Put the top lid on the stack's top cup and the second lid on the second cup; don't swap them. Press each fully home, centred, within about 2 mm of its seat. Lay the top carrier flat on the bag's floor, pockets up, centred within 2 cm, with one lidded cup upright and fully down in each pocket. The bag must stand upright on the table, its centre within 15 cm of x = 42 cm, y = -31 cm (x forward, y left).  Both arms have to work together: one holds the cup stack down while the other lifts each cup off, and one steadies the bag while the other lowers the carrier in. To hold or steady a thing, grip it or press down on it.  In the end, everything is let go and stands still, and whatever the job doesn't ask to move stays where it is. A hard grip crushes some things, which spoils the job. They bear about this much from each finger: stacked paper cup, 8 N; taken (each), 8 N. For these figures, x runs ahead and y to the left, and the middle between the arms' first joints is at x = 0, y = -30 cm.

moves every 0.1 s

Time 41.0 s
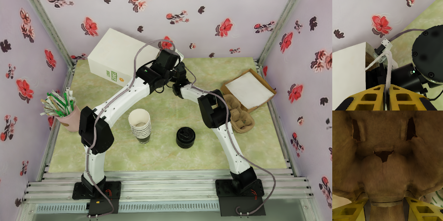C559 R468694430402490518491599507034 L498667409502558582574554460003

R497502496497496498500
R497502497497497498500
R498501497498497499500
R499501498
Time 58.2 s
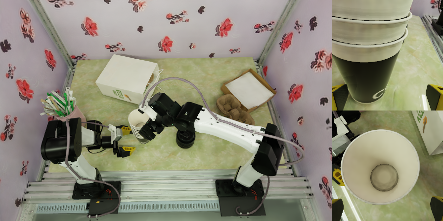C559 R479687353448579533550497586091 L459722346596524515518490402083

L511493526509496501500
L508493525510496502500
L506494523510496503500
L503496520509496503500
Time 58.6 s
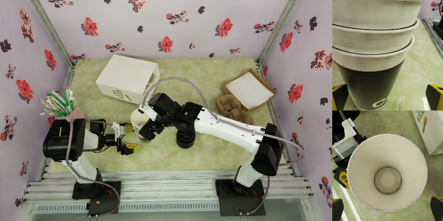C559 R479687353448579533550497586091 L462721348596522515517491402083

L503498517508495503500
L505499515507496503500
L506500514507496503500
L504498515508496503500
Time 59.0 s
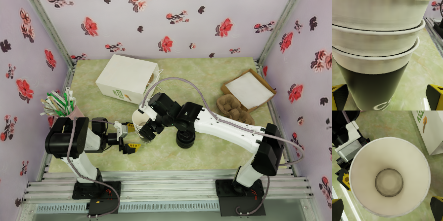C559 R479687353448579533550497586091 L464721349596523515517491402083

L501498514508495503500
L499497514508495503500
L499498513508495503500
L499498512507496503500
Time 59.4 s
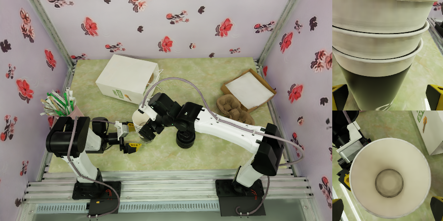C559 R479686353448579533550497586091 L465721350596523516518492402083

L498498511507496503500
L498498510507496502500
L499497509507497502500
L499497507505498501500
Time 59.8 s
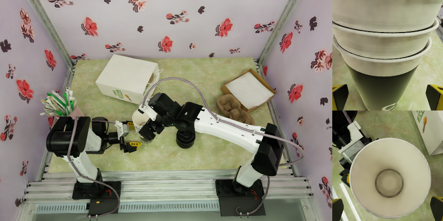C559 R479686353448579533550497586091 L465721351595524519521496402083

L500497504504500500500
L500497502
L500498501
hold
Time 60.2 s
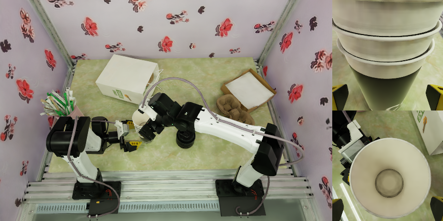C559 R479686353448579533550497586091 L465721352595524520522498402083

hold
L502492505504500498500
L504484511508499496500
L506484510507499495500
L508487506505499495500
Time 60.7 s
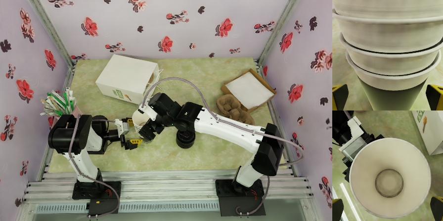C559 R479686353448579533550497586091 L466718354595520522522502402083

L508493501502499496500
L508498498500499496500
L505499499
L503501500499499499500
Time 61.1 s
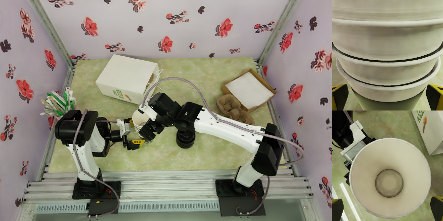C559 R479686353448579533550497586091 L468719353596517520521501402083

L502501500499499500500
L503505498497499500500
L503506498497499500500
L501505499497499500500
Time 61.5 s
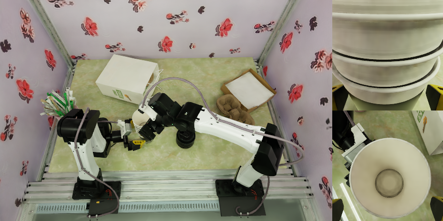C559 R479686353448579533550497586091 L469720353597517519520499402083

hold
hold
hold
hold
hold
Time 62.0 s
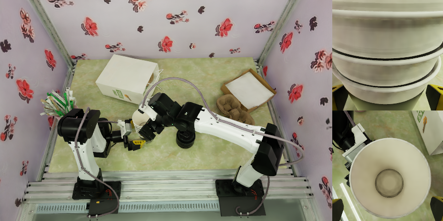C559 R479686353448579533550497586091 L469720353597517519520499402083

L500501500499498500495
L500501500499499500495
L500501500499499500495
L500500500500500500495
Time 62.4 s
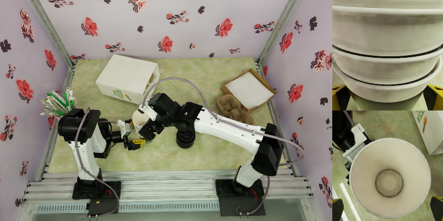C559 R479686353448579533550497586091 L469720353596517521521498402076

L500500500500500500495
hold
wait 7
L500501498
L499502496499502500500
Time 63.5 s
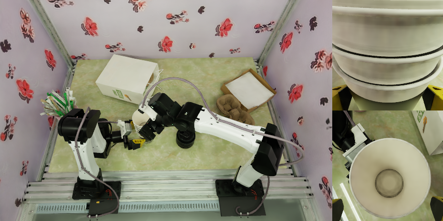C559 R479686353448579533550497586091 L469720353596517521522498402074

L497502496
L495502496
L494502495
L493502495
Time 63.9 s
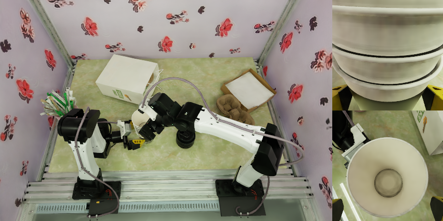C559 R479686353448579533550497586092 L468720353596517521521499402073

L493501497498501500500
L494497497
L496495498
L497494497
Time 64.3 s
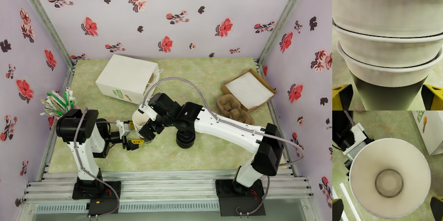C559 R479686353448579533550497586092 L467721353596518521522496403073

L498494497502502499500
L498494497502502499500
L498494498502502499500
L498495498
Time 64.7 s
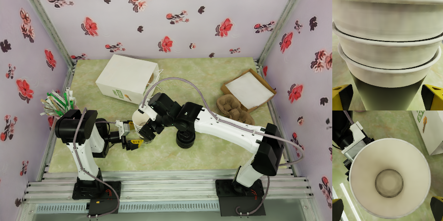C559 R479686353448579533550497586092 L466720353596518521522497402073

L499497498
hold
hold
hold
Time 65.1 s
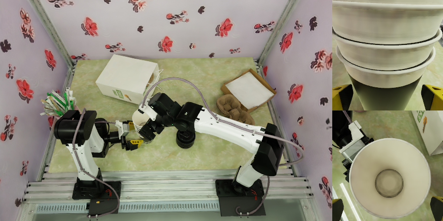C559 R479686353448579533550497586092 L466720352597517520520497402073

hold
hold
L500500501501499500509
L500500501501499500509
L500500501501499500505
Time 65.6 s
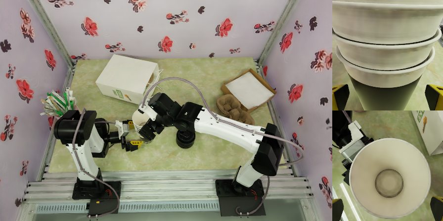C559 R479686353448579533550497586092 L466720352597517520520498402081

hold
hold
hold
L501500503
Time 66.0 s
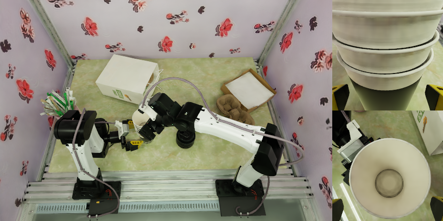C559 R479686353448579533550497586092 L466719352597516520520500402081

L502500505499498500500
L505501505
L507501505
L508503504
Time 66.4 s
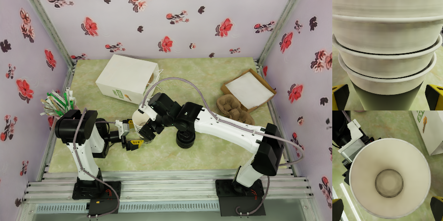C559 R479686353448579533550497586092 L467719353597516521521500402081

L509503503
L508504503498499501500
L508504502
L505504503
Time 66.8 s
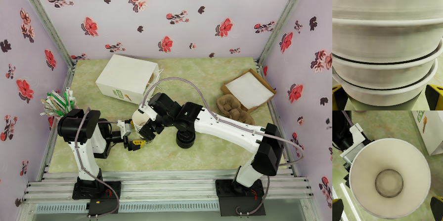C559 R479686353448579533550497586092 L469719352597516520520499402081

L504504503
L502504503
L502503503
L502503503
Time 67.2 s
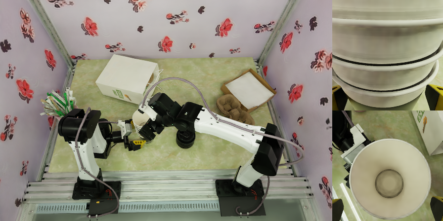C559 R479686353448579533550497586092 L469719353597516520521499402081

L502503503
L502503502
L501502502
L500501502
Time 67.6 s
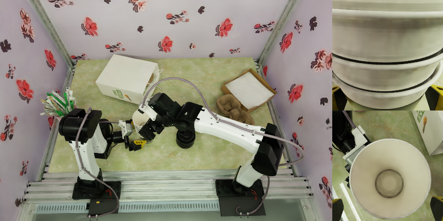C559 R479686353448579533550497586092 L470720353596517521521498402081

hold
hold
hold
L500500501500501500495
L500500501500501500495
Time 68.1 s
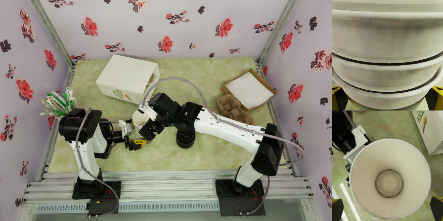C559 R479686353448579533550497586092 L470720353596517521522499402078

L500500500500501500495
hold
L500501498
hold
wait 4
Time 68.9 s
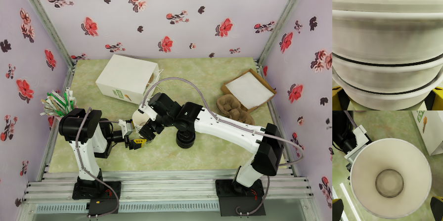C559 R479686353448579533550497586092 L470720354596517521522499402075

hold
hold
hold
hold
